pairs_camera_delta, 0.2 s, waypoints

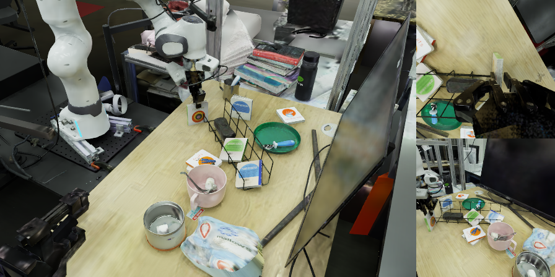R -46 -143 1302, 1 76 65, -38 -60 70, 27. Camera 832, 0 -76 -65

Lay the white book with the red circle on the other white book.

position x=+2 y=+4 z=+5 rotation rx=+0.0 ry=-0.6 rz=+0.1 grip=-27
